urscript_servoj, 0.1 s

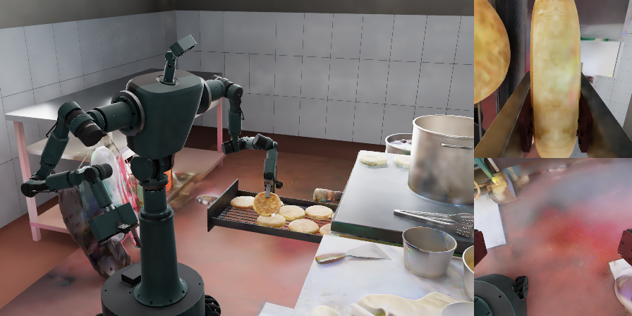R joints 76 -81 68 140 -17 -76 -157, 355 -421 122, 55 0 -84, -2 -100 -1, 86. L joints -92 -71 119 -129 -38 52 -57, 516 189 130, 41 -77 -49, 21 -44 87, 17. Base. Head 20 54. Camera 1457 -1322 950, -55 76 -34, 81 59 0
servoj([1.3247, -1.4222, 1.1827, 2.4349, -0.2979, -1.3334, -2.7375]) # right
rq_move(0) # right
servoj([-1.6119, -1.2415, 2.0782, -2.2540, -0.6651, 0.9161, -0.9863]) # left
rq_move(205) # left
set_base([0.000, 0.000, 0.0000])
set_head([0.3494, 0.9490])

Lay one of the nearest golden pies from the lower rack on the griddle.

servoj([-1.8129, -1.3081, 2.0778, -2.1443, -0.5578, 0.8570, -1.1854]) # left
rq_move(225) # left
set_base([0.000, 0.000, -0.0002])
set_head([0.3475, 0.9487])
